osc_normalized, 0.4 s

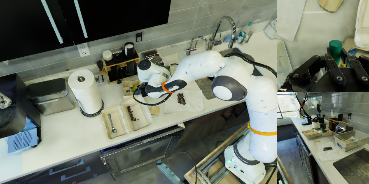R 646 157 108, 12 -19 -97, 31 94 -14, 29. Camera 74 634 1188, 46 -32 -83, -58 -82 0

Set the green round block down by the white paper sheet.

[-0.129, -0.138, -0.103, 0.023, -0.127, -0.414, 1.00]
